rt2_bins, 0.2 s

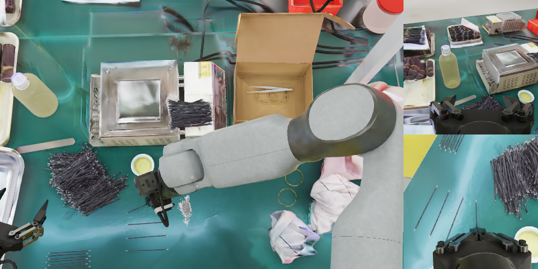R 302 100 10, -14 32 -94, 92 40 0, 1. L 300 322 215, 78 -24 -57, -29 -96 -1, 89. Camera 171 -24 1212, 24 -1 -97, -3 -100 0

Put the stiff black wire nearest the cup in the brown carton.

0 133 126 146 128 128 128 255 128 128 128 128 128 128 0
